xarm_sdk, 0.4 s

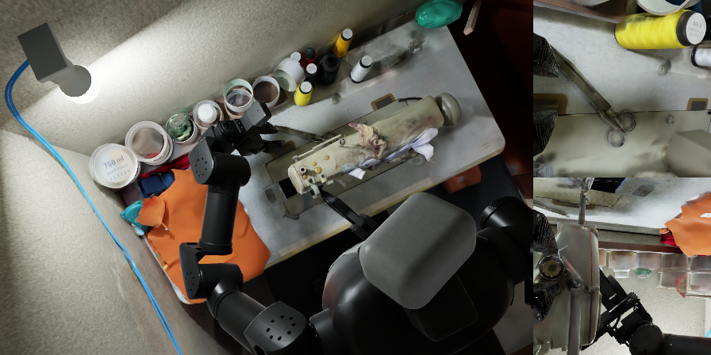R 226 3 123, 91 41 -1, 0 3 100, 28. L 430 38 70, -14 -64 -75, -98 -2 20, 32. Camera 248 165 1269, 8 -4 -100, -44 -90 0
right.set_servo_cartesian([225.9, 2.8, 122.6, 90.6, 1.9, 114.3])
right.set_gripper_position(256)
left.set_servo_cartesian([430.2, 37.7, 70.3, 165.4, -38.8, -79.8])
left.set_gripper_position(298)

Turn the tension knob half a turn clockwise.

right.set_servo_cartesian([224.4, 2.6, 123.2, 92.2, 5.4, 114.0])
right.set_gripper_position(130)
left.set_servo_cartesian([430.3, 37.7, 70.4, 165.4, -38.8, -79.8])
left.set_gripper_position(306)
